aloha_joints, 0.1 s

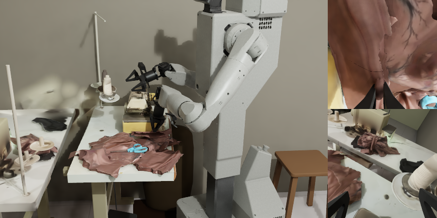R joints 25 -17 -2 141 4 -45 2, 447 -258 293, 95 -2 -32, 9 -94 33, 89. L joints 48 19 -92 -106 -57 -7 87, 355 -127 61, 22 0 -97, 11 99 2, 9. Camera 971 1694 886, -32 -88 -34, -94 35 0
[0.830, 0.327, -1.599, -1.851, -0.994, -0.114, 1.515, 0.10, 0.443, -0.293, -0.032, 2.462, 0.076, -0.787, 0.031, 0.99]

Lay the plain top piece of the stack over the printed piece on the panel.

[0.841, 0.292, -1.580, -1.864, -0.977, -0.104, 1.545, 0.00, 0.443, -0.293, -0.032, 2.462, 0.076, -0.787, 0.031, 0.99]
